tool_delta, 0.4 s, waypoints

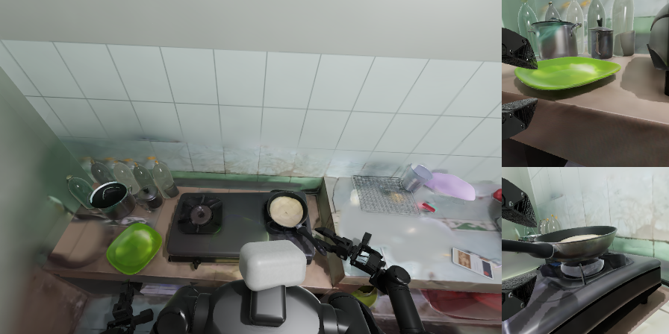R 335 1038 465, -73 31 61, 15 94 -29, 64. L -559 1250 296, -23 37 90, 9 93 -36, 39. Camera 1310, 2 76 64, 100 -3 0

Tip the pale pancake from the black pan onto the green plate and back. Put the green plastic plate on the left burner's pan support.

R488501520502500498493 L497502524500500499495
